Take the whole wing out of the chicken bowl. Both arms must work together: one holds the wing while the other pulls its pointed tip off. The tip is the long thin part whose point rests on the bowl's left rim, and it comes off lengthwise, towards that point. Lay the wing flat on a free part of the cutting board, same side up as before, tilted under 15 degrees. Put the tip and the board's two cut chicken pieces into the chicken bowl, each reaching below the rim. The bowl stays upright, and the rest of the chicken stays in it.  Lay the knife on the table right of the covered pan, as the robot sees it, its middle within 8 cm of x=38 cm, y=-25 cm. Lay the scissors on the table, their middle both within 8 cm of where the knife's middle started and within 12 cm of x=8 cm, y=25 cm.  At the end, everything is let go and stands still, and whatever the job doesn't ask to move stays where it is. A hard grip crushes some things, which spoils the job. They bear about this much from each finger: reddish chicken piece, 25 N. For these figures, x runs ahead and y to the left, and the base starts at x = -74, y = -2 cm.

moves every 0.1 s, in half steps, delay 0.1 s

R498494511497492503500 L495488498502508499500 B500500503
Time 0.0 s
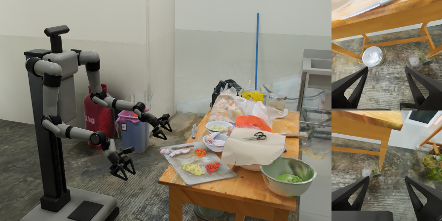C520 R453721639566566463466482407089e346668689 L502723766573567485464519409089e389668800

R497488525495486504500 L492474497504518499500
R493480543490474508500 L485460495506528500500
R486482553487468511500 L481454495508534499500
R482482554485466512500 L478450493510538498500
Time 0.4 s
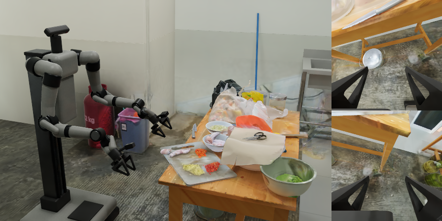C520 R453717645569566469480477405090e343667686 L500717766571567478452522415089e389667807

R483480551483466513500 L476452494510538498500
R484478553483466513500 L476452492508538499500
R486476553485466512500 L476454492509538501500
R487474550483466513500 L476452492511540500500
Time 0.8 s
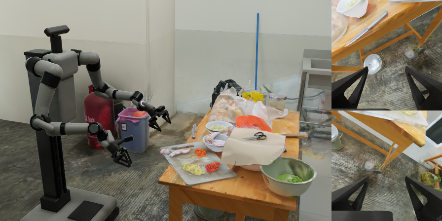C520 R451714657570569479505467406090e336664679 L496708765564568464432527432089e390661820

R491470549483466511500 L477448490510540498500
R491468550485466510500 L482440487507540497500
R489470549483466513500 L480442488507540497500
R488470547483466511500 L479442491509538496500
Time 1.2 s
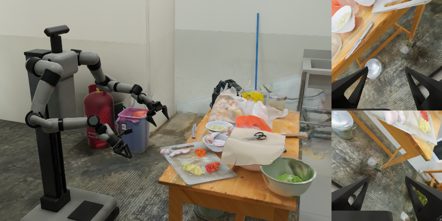C520 R449709669568573489531459414090e334657670 L490699763552572453416530454089e392652831

R490468547485466510500 L482442492509538496500
R491470549485466510500 L481440490507540497500
R493468548483468511500 L482440492507538497500
R493466548483468511500 L479442491509538496500
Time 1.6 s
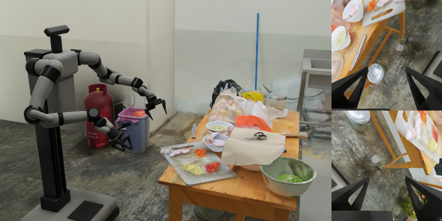C520 R446704680563577498554454430090e336648663 L486689762539574445408533479089e395641839

R494464547484466508500 L477444490509540496500
R494464547484466508500 L477442490508540499500
R493466550485466510500 L479442491508538499500
R495464553485466510500 L481442490509538496500
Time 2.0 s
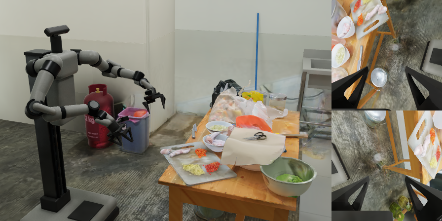C520 R444699691556583504573453450090e340639658 L482680761524577441406534507089e398631843

R497462548484466508500 L479444491509538496500
R498464550486466508500 L480444493509538496500
R497464555486464508500 L481444496508536499500
R497464559486464508500 L481444496508536499500
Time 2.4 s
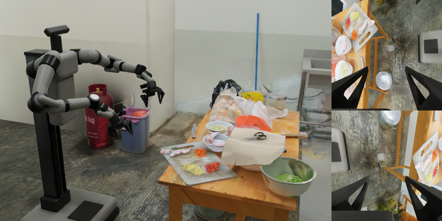C520 R442694701548587507586455474090e346629656 L477670759509581441412534534089e401624844

R497464559486466508500 L481444495507538497500
R499464558486466508500 L483446494507538497500
R498466556486464508500 L482448492508536499500
R497468555484464508500e545452511 L486460490506526498500
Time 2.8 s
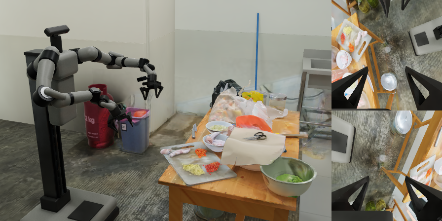C520 R440688713540591510592460501090e354622656 L473660759494584446424531557089e404619843

R495470553485466510500e545454513 L491470493503518497500
R496468557486466509500 L495488498502508499500
R496468557486464509500 L497494497
R493472554486466509500 L499496496e503480501
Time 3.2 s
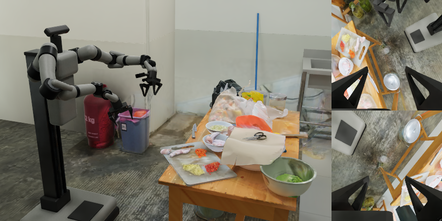C520 R438682724530595509591468527090e362614659 L472655758490585449431531565089e406618841

R494474547488470507500 L499496496e503478501
R497480537489478504500 L502492499
R496488529491482505500 L504490499
R497490525493484505500 L499496498
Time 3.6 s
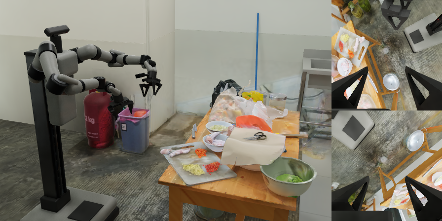C520 R437678732524597506586476546090e368610662 L471656758489586449430530565089e406616841

R497490520495488504500
R496492519495490504500
R496494517495490504500
R497496514497492503500 Le503484501
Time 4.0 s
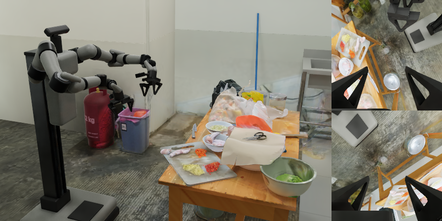C520 R437676736521598504582480554090e371608664 L472655758490585449431531565089e406615841

R494496513497492503500 Le503484501
R494496513497492503500 L503498503
R496496512497492503500 L503498501
R497500508
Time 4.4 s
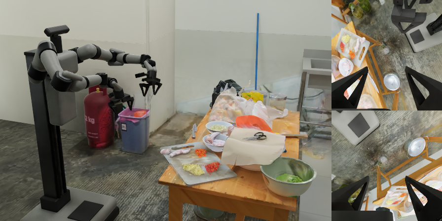C520 R436675738520598503579482558090e373607665 L471655758490585449431531566089e406614841

R497502503
hold
hold
hold
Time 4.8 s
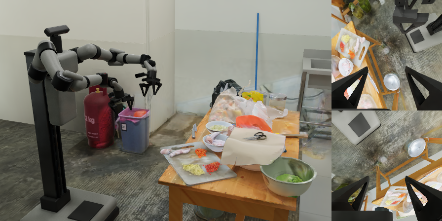C520 R436675738520598503579482559090e373607666 L471655758490585449431531566089e406614841

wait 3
B505500500
B510501500
B515501500
B518501500
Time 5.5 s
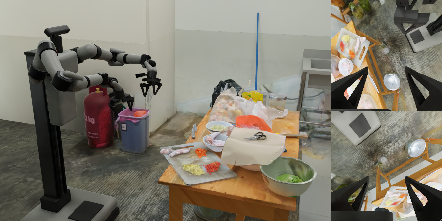C520 R437675738519598503579483560090e374607666 L472655757490585449431531565089e407614841

B519502500
B519502500
B519502500
B519502500
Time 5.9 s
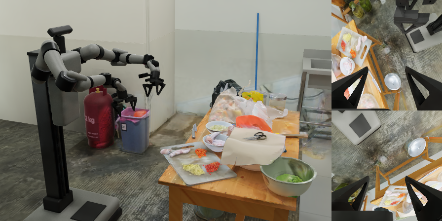C520 R441675737519598503579483560090e379607664 L477655756490585449431531565089e412614839

B519502500
B519502500
B519503500
B519503500
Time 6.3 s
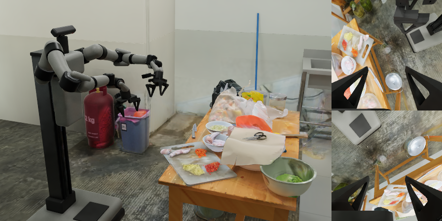C520 R446675735519598503579483560090e384607662 L482655754490585449431531565089e417614838

B519503500
B519502500
B519502500
B519502500
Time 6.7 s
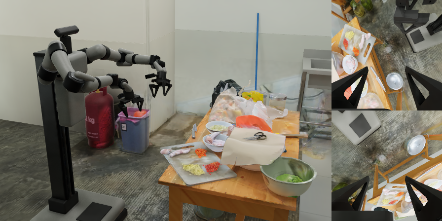C520 R451675734519598503579483560090e389607661 L486655753490585449431531565089e422614836

B519502500
B519502500
B519502500
B519503500
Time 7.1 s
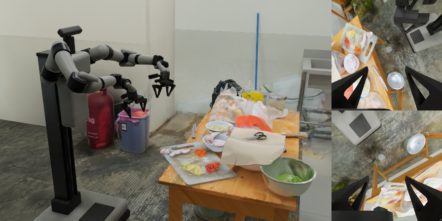C520 R456675732519598503579483560090e393607659 L491655751490585449431531565089e426614835

B519503500
B519503500
B519502500
B519502500
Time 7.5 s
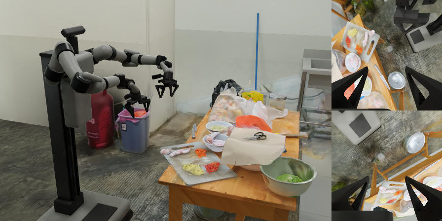C520 R461675730519598503579483560090e398607658 L496655750490585449431531565089e431614833

B519502500
B519502500
B519502500
B519502500
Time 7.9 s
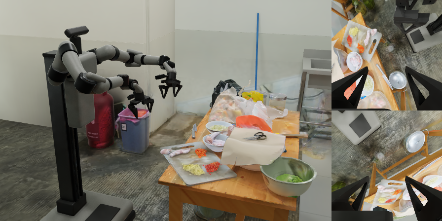C520 R466675729519598503579483560090e403607656 L501655748490585449431531565089e436614832

B519502500
B519503500
B519503500
B520503500
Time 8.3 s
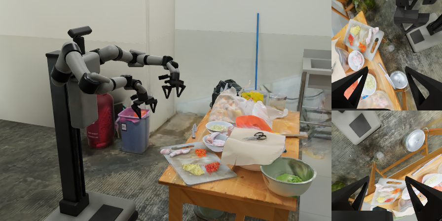C520 R470675727519598503579483560089e408607655 L506655746490585449431531565089e441614830

B520502500
B520502500
B519502500
B519502500
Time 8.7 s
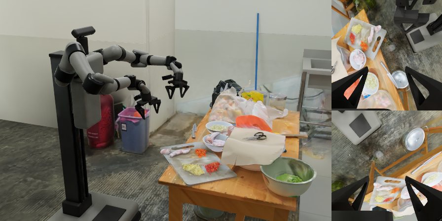C520 R475675726519598503579483560089e413607653 L511655745490585449431531565089e446614829

B519502500
B519503500
B519503500
B519503500
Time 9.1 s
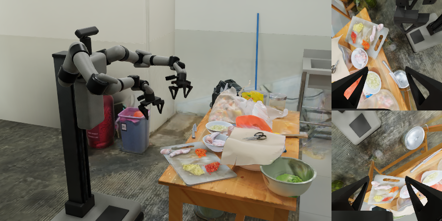C520 R480675724519598503579483560089e418607651 L516655743490585449431531565089e451614827

B519502500
B519502500
B519502500
B519502500
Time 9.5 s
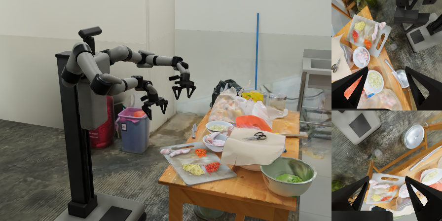C520 R485675723519598503579483560089e423607650 L520655742490585449431531565089e456614826

B519502500
B519502500
B519503500
B519503500
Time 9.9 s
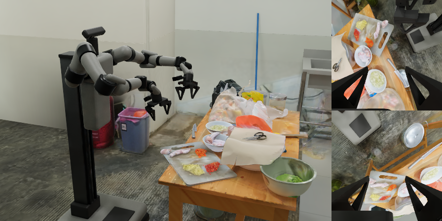C520 R490675721519598503579483560089e427607648 L525655740490585449431531565089e460614824

B519503500
B519502500
B519502500
B519502500
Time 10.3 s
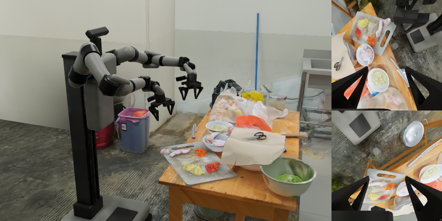C520 R495675720519598503579483560089e432607647 L530655739490585449431531565089e465614823

B519502500
B519502500
B519502500
B519503500
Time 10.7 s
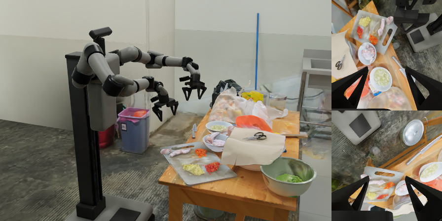C520 R500675718519598503579483560089e437607645 L535655737490585449431531565089e470614821

B519503500
B519503500
B519502500
B519502500
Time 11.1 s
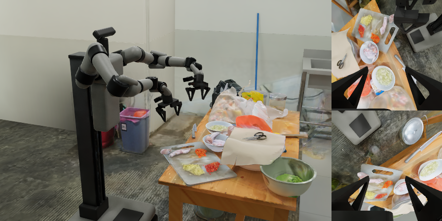C520 R504675717519598503579483560089e442607644 L540655736490585449431531565089e475614819

B519502500
B519502500
B519502500
B519502500
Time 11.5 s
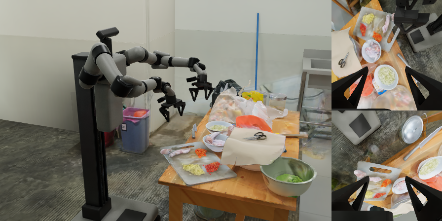C520 R509675715519598503579483560089e447607642 L545655734490585449431531565089e480614818

B520503500
B520503499
B520503500
B519502500
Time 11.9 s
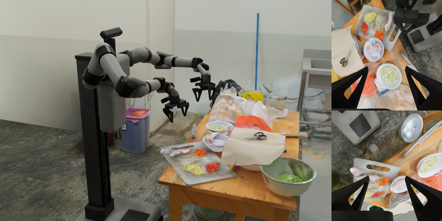C520 R514675713519598503579483560089e452607641 L550655733490585449431531565089e485614816

B519502500
B519502500
B519502500
B519502500
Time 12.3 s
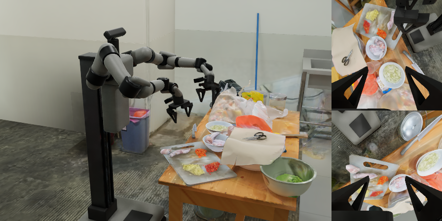C520 R519675712519598503579483560089e456607639 L554655731490585449431531565089e489614815

B519503500
B519503500
B519503500
B519502500
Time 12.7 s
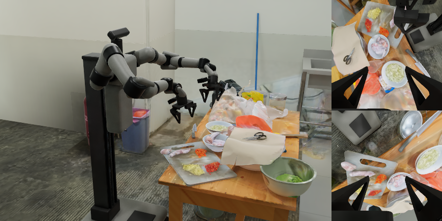C520 R524675710519598503579483560089e461607638 L559655729490585449431531565089e494614813

B519502500
B519502500
B519502500
B519502500
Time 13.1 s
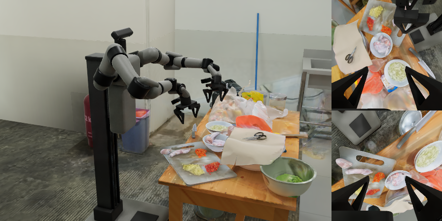C520 R529675709519598503579483560089e466607636 L564655728490585449431531565089e499614812

B519502500
B519503500
B519503500
B519503500
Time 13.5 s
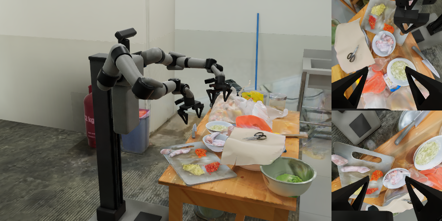C520 R533675707519598503579483560089e471607634 L569655726490585449431531565089e504614810

B519502500
B519502500
B519502500
B519502500
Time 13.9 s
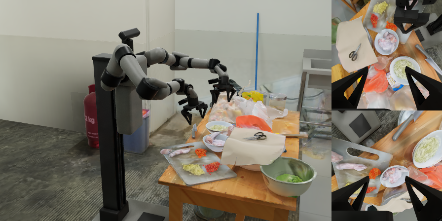C520 R538675706519598503579483560089e476607633 L574655725490585449431531565089e509614809

B519502500
B519502500
B519503500
B519503500
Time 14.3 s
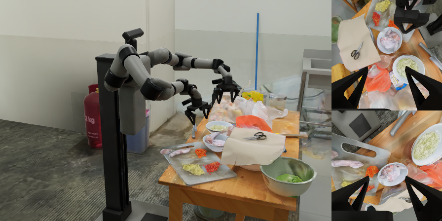C520 R543675704519598503579483560089e481607631 L578655723490585449431531565089e514614807

B519503500
B519502500
B519502500
B519502500
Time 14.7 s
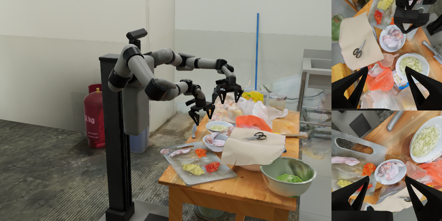C520 R548675703519598503579483560089e486607630 L583655722490585449431531565089e518614806

B519502500
B520503500
B520503500
B520503500
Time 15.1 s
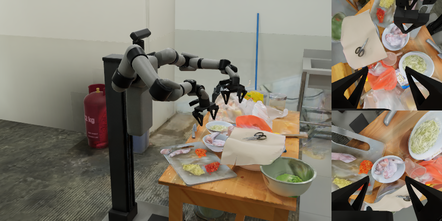C520 R553675701519598503579483560089e490607628 L588655720490585449431531565089e523614804

B519502500
B519502500
B519502500
B519502500
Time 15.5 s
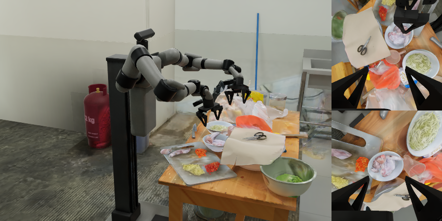C520 R558675699519598503579483560089e495607627 L593655719490585449431531565089e528614802

B519502500
B519502500
B519503500
B519503500
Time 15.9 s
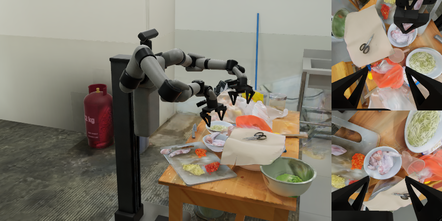C520 R563675698519598503579483560089e500607625 L598655717490585449431531565089e533614801

B519503500
B519502500
B514502500
B509501500
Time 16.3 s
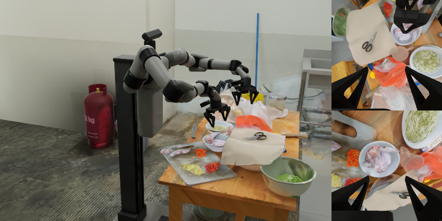C520 R567675696519598503579483560089e505607624 L603655716490585449431531565089e538614799

hold
hold
hold
hold
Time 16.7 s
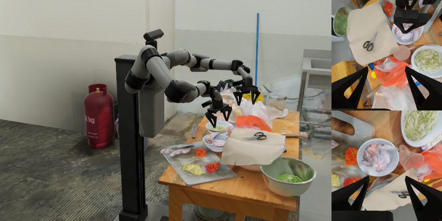C520 R569675696519598503579483560089e506607623 L604655715490585449431531565089e539614799

R496528501500502500483
R492554501501502497483
R489548504502502499493
R493542503501502502490
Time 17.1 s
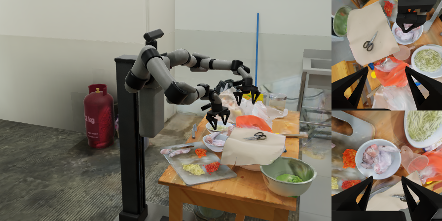C520 R567681696518598503579483559071e507609624 L604655715490585449431531565089e539614799

R506536504501502497489
R501540504501502497494
R493538505
R500520504
